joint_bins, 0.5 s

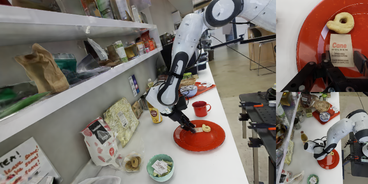R joints 4 46 4 -102 -5 113 1, 473 56 16, -56 -12 -82, -19 98 -1, 45. Camera 346 746 537, 48 -83 -29, -87 -40 -31

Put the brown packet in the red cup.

128 115 129 122 129 123 128 12
